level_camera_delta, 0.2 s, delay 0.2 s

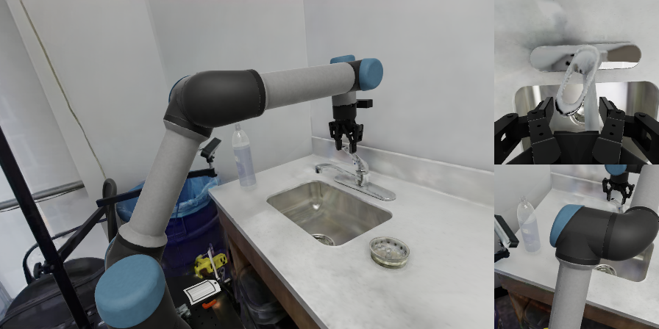R 310 285 830, 1 100 0, 39 0 -92, 55. Camera 452, -5 33 94, 99 16 0

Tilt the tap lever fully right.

R508500477500500500499
